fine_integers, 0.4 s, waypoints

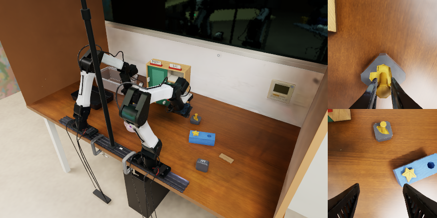R 291 -250 162, 50 0 -87, 0 -100 0, 65. L 380 193 55, 7 -22 -97, -97 -23 -1, 20. Camera -598 -742 901, 67 47 -57, 57 -82 -1
29127,-24998,16205,30302,30,8137,6509,37985,19323,5548,23425,-18602,2893,2046

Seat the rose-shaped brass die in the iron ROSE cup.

29141,-24995,16215,30301,32,8140,6540,37777,20220,8047,23778,-17894,3435,4514
